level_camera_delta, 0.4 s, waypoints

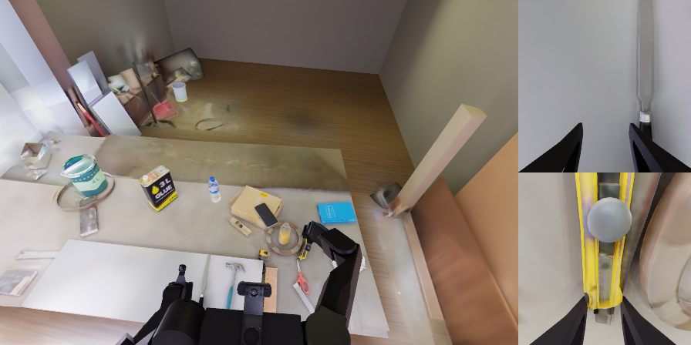R 312 1260 686, 0 98 18, -93 -7 37, 31. L -316 1165 375, 0 91 42, 100 1 -2, 44. Camera 1281, 1 72 69, 100 -2 0

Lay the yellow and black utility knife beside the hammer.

R502452510501500501472 L499500500499501500501
